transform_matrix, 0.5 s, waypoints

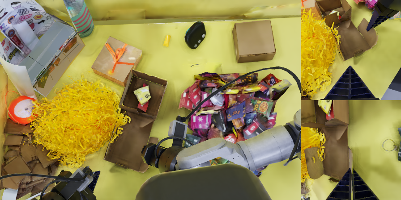R 218 10 35, 34 29 -89, -39 -82 -41, 5. L 183 165 70, 46 -58 -67, -79 -62 0, 0. Camera 146 26 1122, 20 -3 -98, -15 -99 0
right matrix: 0.856 -0.387 0.343 0.218 -0.488 -0.824 0.288 0.010 0.171 -0.414 -0.894 0.035; gripper: 0.005
left matrix: 0.412 -0.787 0.459 0.183 -0.528 -0.617 -0.584 0.165 0.743 -0.002 -0.670 0.070; gripper: 0.000

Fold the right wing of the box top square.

right matrix: 0.878 -0.414 0.240 0.222 -0.439 -0.897 0.059 0.021 0.191 -0.157 -0.969 0.039; gripper: 0.000
left matrix: 0.413 -0.787 0.459 0.183 -0.527 -0.618 -0.584 0.165 0.743 -0.002 -0.670 0.070
